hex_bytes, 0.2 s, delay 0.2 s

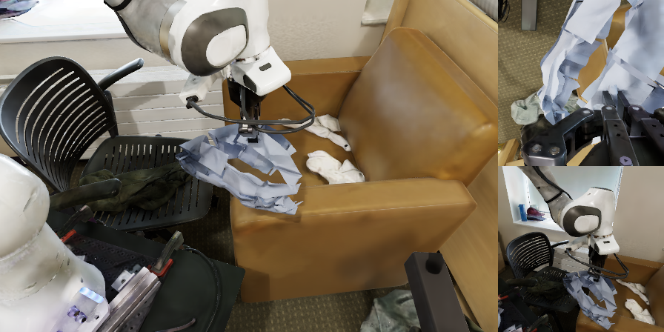R 7 488 513, 8 100 3, 16 -5 99, 9. Camera 642, 0 75 66, 100 1 0

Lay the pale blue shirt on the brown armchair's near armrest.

7257FB89680E8047ECFFF
